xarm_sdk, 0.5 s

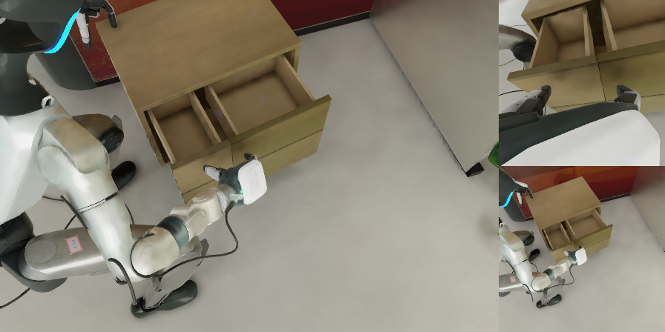R 250 -199 430, 25 81 -52, 86 -43 -26, 93, tips -14 81 182, -10 189 173, -18 119 111, -38 113 100, -60 114 95. L 323 279 492, -20 -31 -93, 92 27 -29, 98, tips -3 71 183, -7 187 180, 3 113 110, 24 115 104, 44 119 101. Camera -76 -529 1346, 34 28 -90, 61 -79 -1
right.set_servo_cartesian([249.9, -199.3, 429.6, -153.7, -54.3, 41.5])
right.set_gripper_position(835)
right.move_thumb(-13.9, 80.7, 181.6)
right.move_index(-10.1, 189.0, 173.3)
right.move_middle(-17.9, 118.7, 110.8)
right.move_ring(-37.5, 112.5, 99.8)
right.move_little(-59.7, 113.6, 94.8)
left.set_servo_cartesian([322.7, 279.5, 491.8, -162.6, 13.5, 110.4])
left.set_gripper_position(844)
left.move_thumb(-3.1, 70.9, 182.5)
left.move_index(-7.1, 186.8, 179.9)
left.move_middle(3.4, 113.0, 110.2)
left.move_ring(23.9, 115.4, 104.0)
left.move_little(44.2, 119.5, 101.1)

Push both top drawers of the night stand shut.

right.set_servo_cartesian([259.9, -177.4, 408.5, -154.6, -53.6, 42.6])
right.set_gripper_position(848)
right.move_thumb(-13.9, 80.3, 181.6)
right.move_index(-10.2, 188.2, 173.5)
left.set_servo_cartesian([299.6, 282.9, 472.9, -158.4, 11.6, 112.8])
left.set_gripper_position(850)
left.move_index(-7.2, 187.5, 179.8)
